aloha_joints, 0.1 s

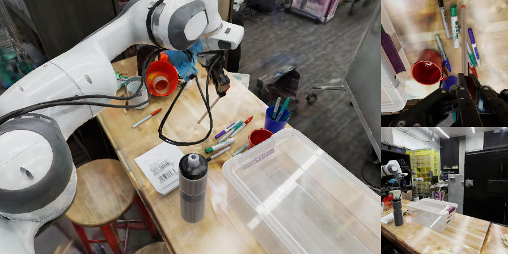R joints -92 -66 95 -70 54 98 32, 582 469 241, 23 -14 -96, 24 97 -8, 11. Camera 159 -11 772, 38 57 -73, 83 -55 0
[-1.612, -1.146, 1.654, -1.222, 0.935, 1.716, 0.551, 0.12]

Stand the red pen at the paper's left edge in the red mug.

[-1.562, -1.221, 1.600, -1.345, 0.904, 1.893, 0.462, 0.00]
